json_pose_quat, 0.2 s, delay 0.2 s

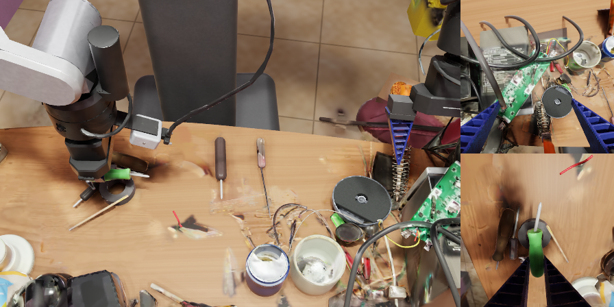R 271 -165 74, 0 0 -100, 100 -1 0, 21. L 337 336 197, 53 -8 -84, -15 -99 0, 103. Camera 650 36 753, -52 2 -86, 3 100 0
{"right": {"position": [0.271, -0.165, 0.074], "rotation": [0.001, 0.711, 0.703, 0.001], "gripper": 0.021}, "left": {"position": [0.337, 0.336, 0.197], "rotation": [0.022, 0.957, -0.072, 0.281], "gripper": 0.103}}

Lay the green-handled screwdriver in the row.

{"right": {"position": [0.256, -0.140, 0.076], "rotation": [0.001, 0.803, 0.596, -0.001], "gripper": 0.000}, "left": {"rotation": [0.022, 0.957, -0.073, 0.281]}}
